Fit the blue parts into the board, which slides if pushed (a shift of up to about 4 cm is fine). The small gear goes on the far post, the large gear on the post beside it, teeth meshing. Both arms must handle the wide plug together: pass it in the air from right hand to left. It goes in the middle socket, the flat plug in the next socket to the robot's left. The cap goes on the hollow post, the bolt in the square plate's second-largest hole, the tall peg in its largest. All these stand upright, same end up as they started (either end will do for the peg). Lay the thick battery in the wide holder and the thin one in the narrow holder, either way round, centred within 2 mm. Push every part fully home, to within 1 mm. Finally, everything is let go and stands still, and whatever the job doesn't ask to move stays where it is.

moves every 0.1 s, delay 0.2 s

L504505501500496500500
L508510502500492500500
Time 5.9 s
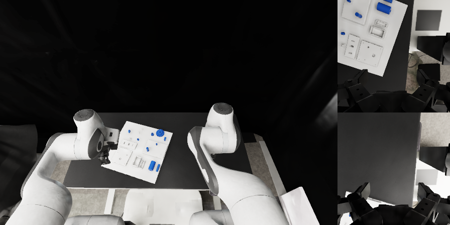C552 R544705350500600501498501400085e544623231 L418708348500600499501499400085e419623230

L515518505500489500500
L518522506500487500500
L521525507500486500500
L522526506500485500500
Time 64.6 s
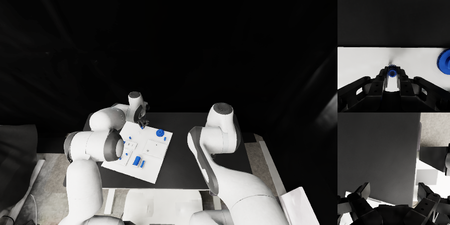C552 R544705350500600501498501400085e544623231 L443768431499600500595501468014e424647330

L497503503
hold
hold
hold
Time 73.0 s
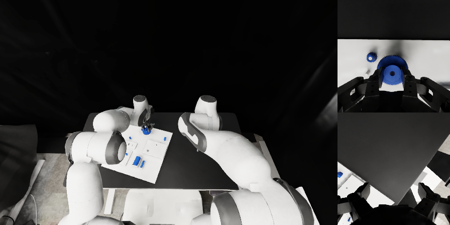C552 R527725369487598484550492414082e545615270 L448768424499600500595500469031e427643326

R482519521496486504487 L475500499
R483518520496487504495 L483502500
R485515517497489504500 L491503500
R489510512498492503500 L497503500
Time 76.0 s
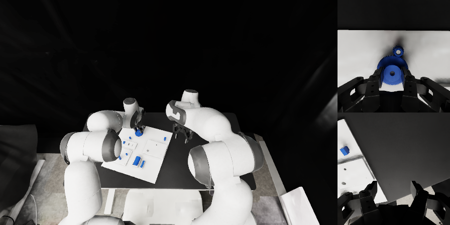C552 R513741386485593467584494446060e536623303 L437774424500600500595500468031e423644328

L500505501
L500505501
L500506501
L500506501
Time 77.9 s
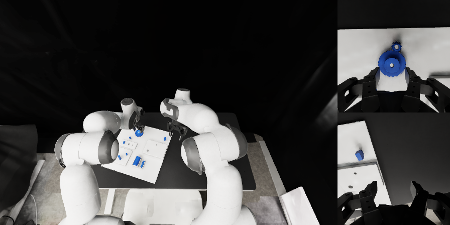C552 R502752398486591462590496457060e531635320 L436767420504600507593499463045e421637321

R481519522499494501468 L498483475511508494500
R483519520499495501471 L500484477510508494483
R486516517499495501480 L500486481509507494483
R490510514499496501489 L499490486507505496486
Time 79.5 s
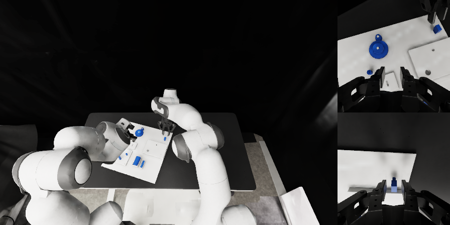C552 R487770414488588454597500474028e525662339 L434753401528589537580501439028e411622298

R501498500 L501499501
L501499501
hold
hold
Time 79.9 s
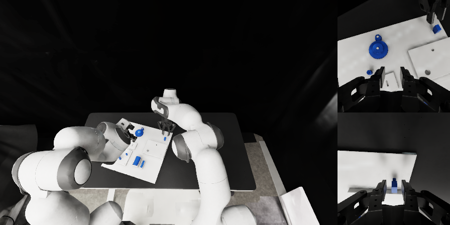C552 R487770414488588454597500474028e524663339 L434753401528589537579500439028e410622298

hold
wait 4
R499503498501499500500
R499507495
R499509494
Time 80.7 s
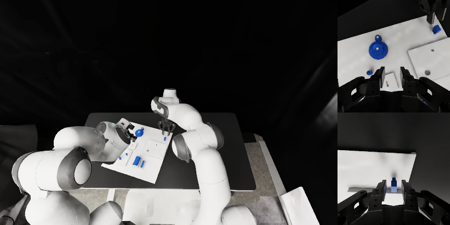C552 R487770414488588455597500475028e524662339 L434753401528589537579500439028e410622298

R499508496
R499506498
R499504498
R499505498
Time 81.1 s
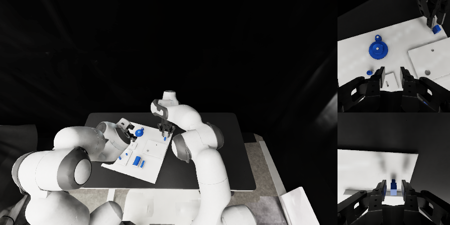C552 R487773412489589455597500475028e524662339 L434753401528589537579500439028e410622298

R499506497
R499505498
R499503499500500500472
R499501501500500500472
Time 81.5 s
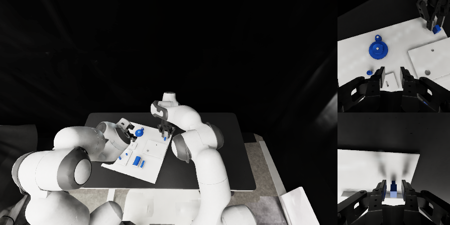C552 R487775411489589455597499475028e524662338 L434753401528589537579500439028e410622298

R500501501500500500475
R500501501500500500483
R500501501500500500489
R500501500500500500489
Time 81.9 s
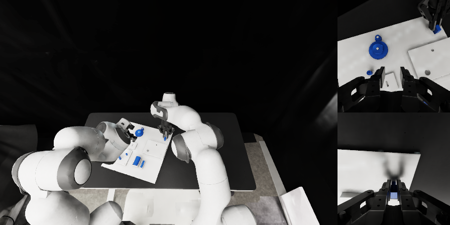C552 R487775411489589455597499475011e524661338 L434753401528589537579500439028e410622298

R500496500500500500489
R500492500
R491487499500502500490
R482486498499504500490
R472488496499505500490
R470490496500506500490
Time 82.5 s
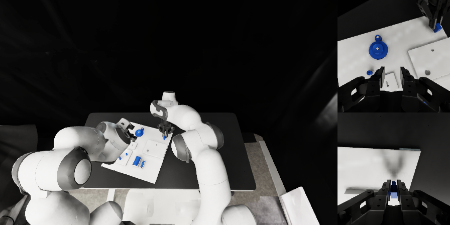C552 R483771411487589455596500472011e523660338 L434753401528589537579500439028e410622298

R469491497500507500490
R470491497500508500490
R469491497500508501490
R469491497500507501490
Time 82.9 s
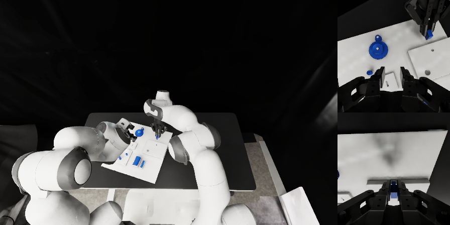C552 R470768410483588457593499462011e520660336 L434753401528589537579500439028e410622298

R469491497500507500490
R469491498500507500490
R470493498500507500490
R474495498500506500490
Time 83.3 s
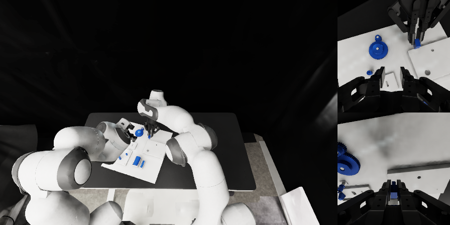C552 R457764409478589459588500453011e516660335 L434753401528589537579500439028e410622298

R481496499500505500490
R485497499500504500490
R487497499500504501490
R487497499500504501490
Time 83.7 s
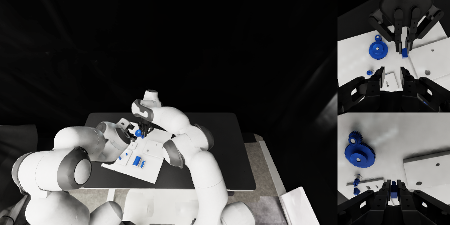C552 R448762408476589461584499446011e514660334 L434753401528589537579500439028e410622298

R490498499
R493498499500502500490
R493498500
R493498499500502500490
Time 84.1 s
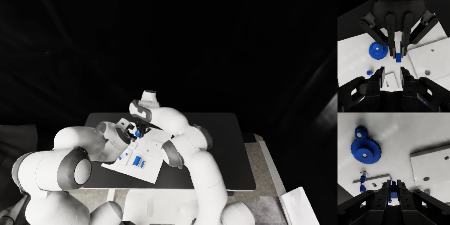C552 R444761408474589462582500443011e513660334 L434753401528589537579500439028e410622298

R492498499500503500490
R493498500
R496499500
hold
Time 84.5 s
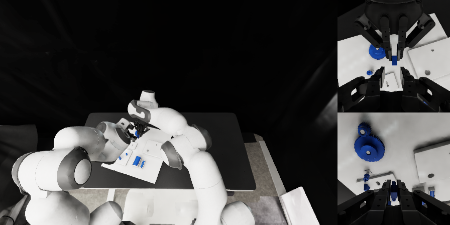C552 R441761408473589463580500440011e512661333 L434753401528589537579500439028e410622298

hold
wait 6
L501504501500499500500
L503508502500498499500
L503511504
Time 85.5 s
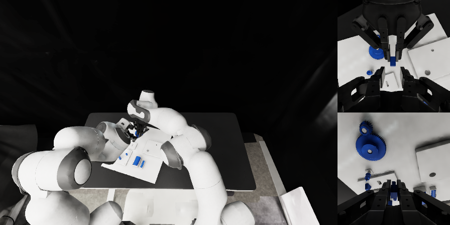C552 R441761408473589463580500440011e512661333 L434753401528589537580500440028e410623299

L502510505
L502507505
L502506503
L502507503
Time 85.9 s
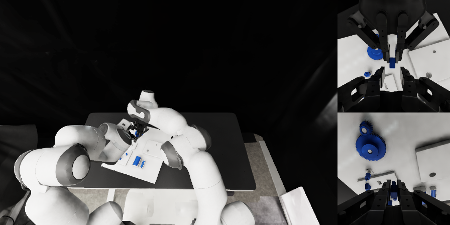C552 R441761408473589463580500440011e512661333 L436757402528588537580499440028e408625303

L501507504
L501507504
L501504503500500500472
L500502501500500501472
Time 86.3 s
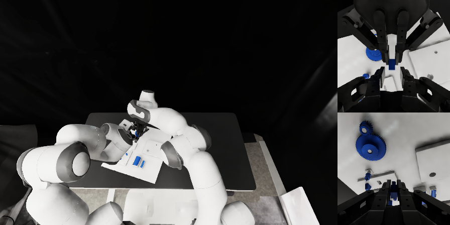C552 R441761408473589463580500440011e512661333 L436759403528588537580499440028e407626305

L500501501500500501474
L500501500500500500483
L500500500500500500489
L500500500500500500489
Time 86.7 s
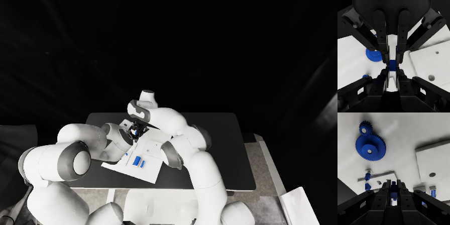C552 R441761408473589463580500440011e512661333 L436759404528588537580500440011e407626306

L500501500500500500489
hold
R500500500500501500514
R500499500500501500514
